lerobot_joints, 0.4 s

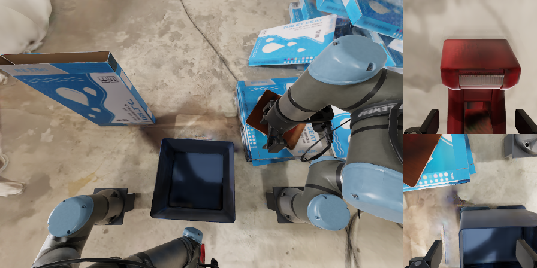R joints -28 -66 -112 -92 93 -204, 252 -220 497, -7 0 -100, -99 7 7, 87. L joints -195 -128 -118 -42 87 -11, -258 57 57, 2 28 -96, -100 6 0, 88. Camera 95 -2 968, 33 -1 -94, -1 -100 0
{"right_j1.pos": -27.7, "right_j2.pos": -66.1, "right_j3.pos": -112.2, "right_j4.pos": -91.9, "right_j5.pos": 93.3, "right_j6.pos": -203.9, "right_grip.pos": 99, "left_j1.pos": -195.5, "left_j2.pos": -127.8, "left_j3.pos": -117.5, "left_j4.pos": -41.8, "left_j5.pos": 87.3, "left_j6.pos": -11.3, "left_grip.pos": 100}

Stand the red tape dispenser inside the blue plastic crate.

{"right_j1.pos": -27.7, "right_j2.pos": -66.1, "right_j3.pos": -112.2, "right_j4.pos": -91.9, "right_j5.pos": 93.3, "right_j6.pos": -203.9, "right_grip.pos": 100, "left_j1.pos": -195.5, "left_j2.pos": -128.4, "left_j3.pos": -117.5, "left_j4.pos": -41.3, "left_j5.pos": 87.2, "left_j6.pos": -11.3, "left_grip.pos": 100}
